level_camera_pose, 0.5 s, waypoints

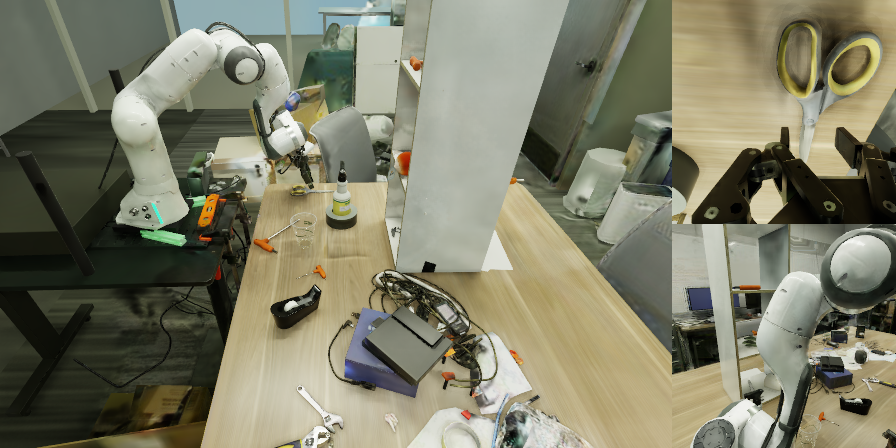R -110 823 1416, 33 94 2, -9 1 100, 46. Camera 872, 0 59 80, 100 0 0
R473706604533594502491501600046

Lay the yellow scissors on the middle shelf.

R473714605534594503492500600047
